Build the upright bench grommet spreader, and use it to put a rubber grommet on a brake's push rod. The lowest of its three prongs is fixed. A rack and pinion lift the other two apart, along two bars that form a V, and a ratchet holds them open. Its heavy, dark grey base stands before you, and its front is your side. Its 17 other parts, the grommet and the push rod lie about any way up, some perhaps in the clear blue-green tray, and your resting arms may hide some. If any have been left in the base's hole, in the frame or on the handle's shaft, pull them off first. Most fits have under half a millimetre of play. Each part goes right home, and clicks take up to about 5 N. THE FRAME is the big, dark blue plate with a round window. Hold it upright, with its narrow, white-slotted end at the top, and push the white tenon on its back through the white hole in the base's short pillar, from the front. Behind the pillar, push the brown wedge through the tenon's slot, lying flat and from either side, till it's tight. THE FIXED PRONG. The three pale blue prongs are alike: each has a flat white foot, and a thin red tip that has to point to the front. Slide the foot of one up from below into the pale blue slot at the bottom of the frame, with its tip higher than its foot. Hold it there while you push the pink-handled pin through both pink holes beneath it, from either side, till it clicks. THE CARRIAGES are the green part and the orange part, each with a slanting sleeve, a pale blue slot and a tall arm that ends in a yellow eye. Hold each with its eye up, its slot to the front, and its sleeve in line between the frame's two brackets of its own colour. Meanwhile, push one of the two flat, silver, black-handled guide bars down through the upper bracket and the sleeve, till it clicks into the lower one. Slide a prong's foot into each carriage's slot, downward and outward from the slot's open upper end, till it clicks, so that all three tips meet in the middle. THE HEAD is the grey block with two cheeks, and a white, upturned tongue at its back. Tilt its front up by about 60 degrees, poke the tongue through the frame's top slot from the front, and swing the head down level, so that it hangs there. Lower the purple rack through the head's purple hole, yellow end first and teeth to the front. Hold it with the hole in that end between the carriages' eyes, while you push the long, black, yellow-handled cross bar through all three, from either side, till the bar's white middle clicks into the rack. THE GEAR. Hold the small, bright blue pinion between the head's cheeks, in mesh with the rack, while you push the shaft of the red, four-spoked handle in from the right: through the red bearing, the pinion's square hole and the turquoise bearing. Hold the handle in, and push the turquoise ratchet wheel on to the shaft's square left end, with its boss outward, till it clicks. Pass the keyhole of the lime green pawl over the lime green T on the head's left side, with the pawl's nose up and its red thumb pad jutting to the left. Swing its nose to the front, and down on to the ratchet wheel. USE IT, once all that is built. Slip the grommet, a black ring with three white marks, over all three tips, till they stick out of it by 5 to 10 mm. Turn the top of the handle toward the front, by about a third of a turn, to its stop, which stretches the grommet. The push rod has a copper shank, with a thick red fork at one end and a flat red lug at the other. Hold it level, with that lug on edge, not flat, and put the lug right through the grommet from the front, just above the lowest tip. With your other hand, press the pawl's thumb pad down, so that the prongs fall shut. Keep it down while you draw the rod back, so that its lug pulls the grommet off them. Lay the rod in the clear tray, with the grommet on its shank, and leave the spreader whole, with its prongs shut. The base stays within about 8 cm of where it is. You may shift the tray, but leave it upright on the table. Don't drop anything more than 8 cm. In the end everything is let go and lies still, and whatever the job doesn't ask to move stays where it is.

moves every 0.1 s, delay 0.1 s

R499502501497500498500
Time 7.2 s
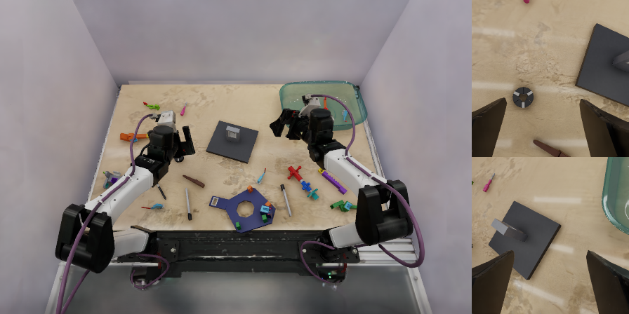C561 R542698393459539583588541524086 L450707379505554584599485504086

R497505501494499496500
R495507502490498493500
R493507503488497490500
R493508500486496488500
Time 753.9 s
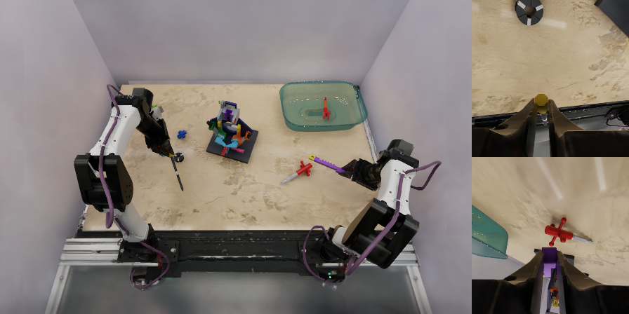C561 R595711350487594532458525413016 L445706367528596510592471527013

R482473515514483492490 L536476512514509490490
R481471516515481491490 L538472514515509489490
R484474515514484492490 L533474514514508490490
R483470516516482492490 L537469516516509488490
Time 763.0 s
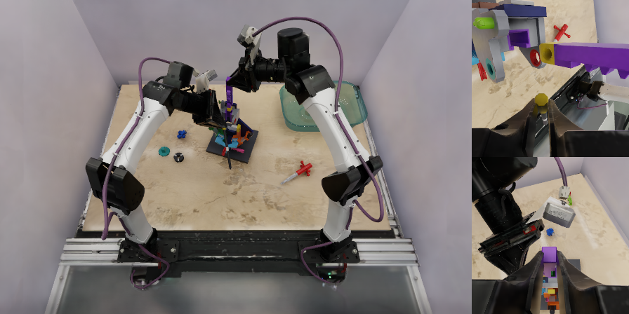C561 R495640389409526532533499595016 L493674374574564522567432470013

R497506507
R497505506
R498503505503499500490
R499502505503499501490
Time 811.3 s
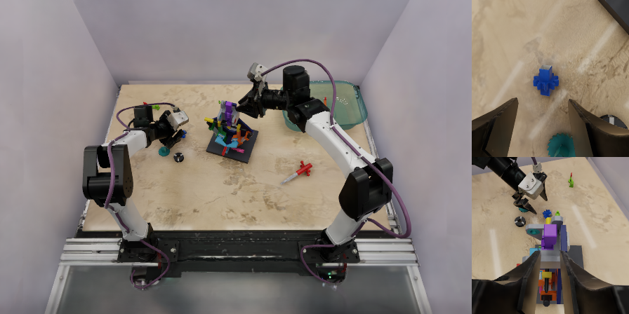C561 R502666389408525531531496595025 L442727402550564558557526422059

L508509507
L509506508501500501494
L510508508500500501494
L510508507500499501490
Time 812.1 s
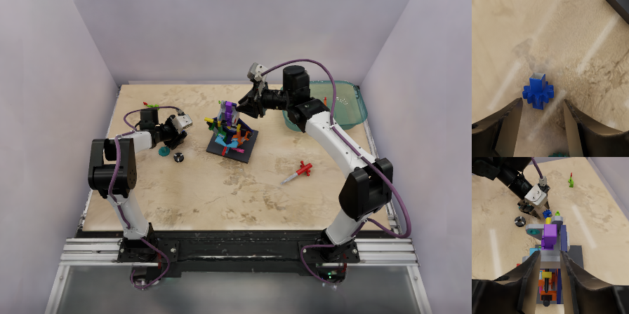C561 R502666389408525531531496595025 L444734404552564557555525421048

L507499512
L507499513
L506499513
L505499510
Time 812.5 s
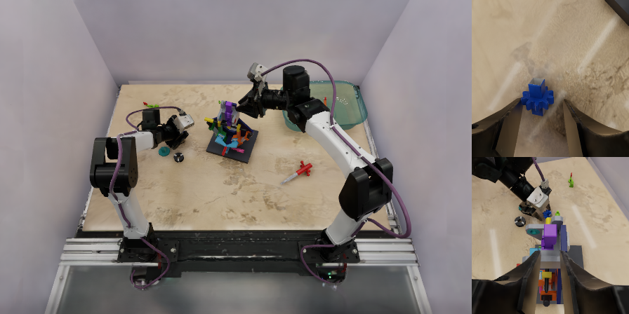C561 R502666389408525531531496595025 L445735405552564557555526421047

L504499508
L504499506
L504499506
L503499506
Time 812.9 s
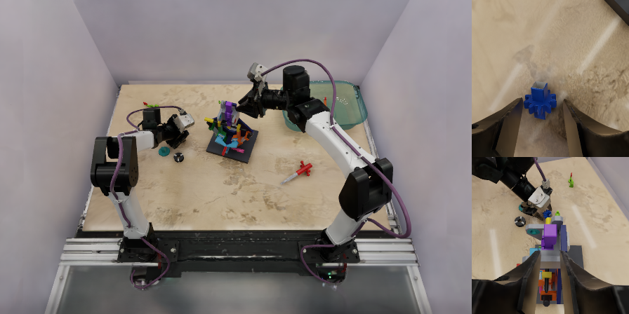C561 R502666389408525531531496595025 L446735406551564558556526421047

L503499505
L501499503
hold
hold
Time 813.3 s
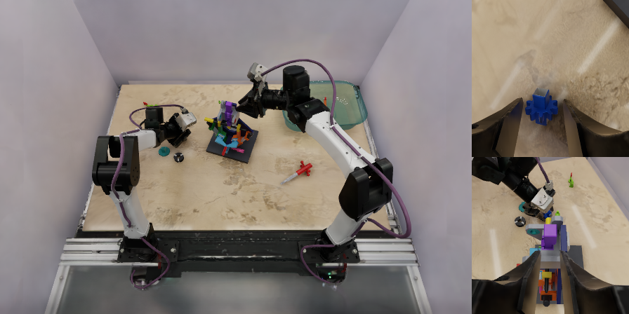C561 R502666389408525531531496595025 L447735408550564558557527422047

hold
hold
hold
L500500499500501499460
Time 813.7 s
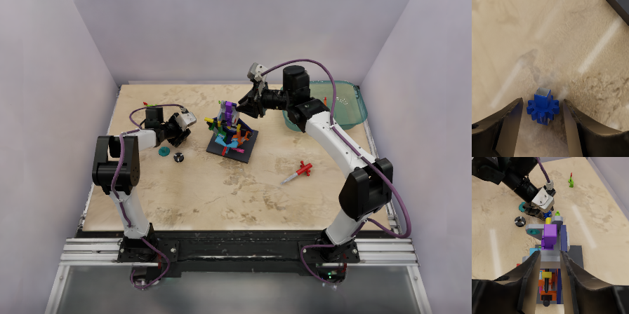C561 R502666389408525531531496595025 L446735408549564559557527423047

L500500499500501499460
L500500499500501499465
L500500499500501499467
L500500499500501499467
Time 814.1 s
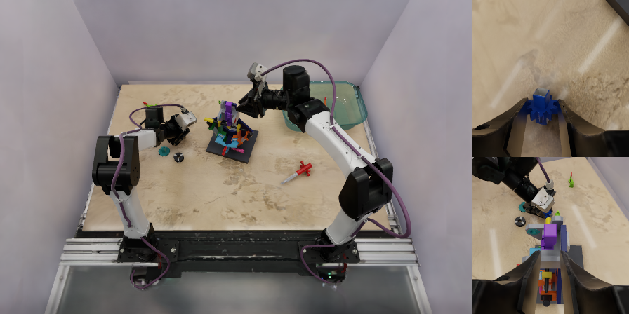C561 R502666389408525531531496595025 L446735408549564559557527423034

L500500499500501499467
L500495499
L501489499
L501484499
L501479500
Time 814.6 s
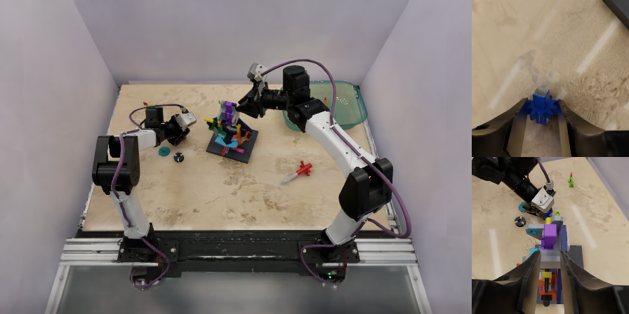C561 R502666389408525531531496595025 L447735408550565558557526422034

L500479501
L500479502
L500480502503500500490
L500481502504500500490
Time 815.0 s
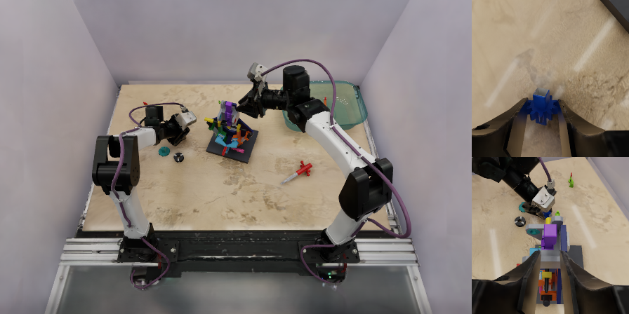C561 R502666389408525531531496595025 L447735407550566556557523421034

L499480503504500500490
L499480504505500500490
L499481504505500500490
L500487503504500500490
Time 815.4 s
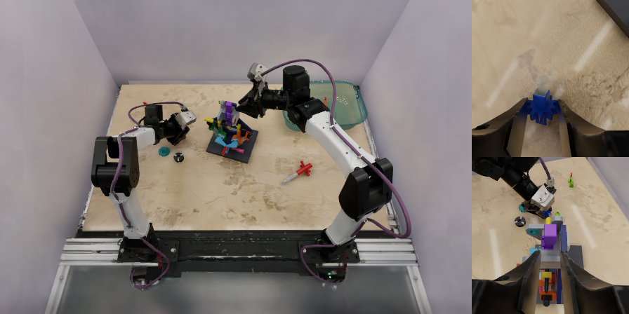C561 R502666389408525531531496595025 L447732407550566557557525421034

L500496502
hold
L500503500
L500503500
